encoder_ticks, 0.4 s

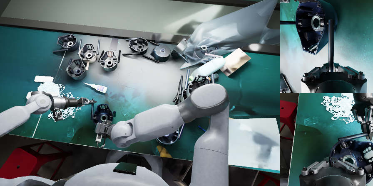R joints -156 -82 92 117 94 -26 30, 243 214 46, 13 59 -80, 99 -9 10, 6. L joints 138 3 -69 -103 49 -31 -5, 389 282 31, 32 -59 -74, -21 72 -66, 12. Camera 187 -30 867, 34 4 -94, 13 -99 0
274,1109,3092,3378,3116,1749,2386,6,3615,2084,1259,873,2604,1695,1992,12

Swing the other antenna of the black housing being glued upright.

274,1109,3092,3378,3116,1749,2385,0,3586,2044,1234,866,2752,1637,1906,8
